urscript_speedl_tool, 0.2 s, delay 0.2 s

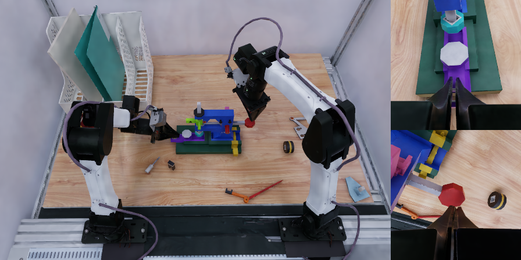R 180 765 533, -6 99 12, 87 0 50, 0. L -77 872 529, 98 22 1, -2 11 -99, 0. Camera 920, -1 85 53, 100 1 0

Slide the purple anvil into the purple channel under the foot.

speedl(in_tool([0.000, 0.000, 0.000, 0.00, 0.00, 0.00]), a=5) # right
rq_move(255) # right
speedl(in_tool([0.009, 0.005, 0.003, 0.02, 0.05, -0.03]), a=5) # left
rq_move(255) # left
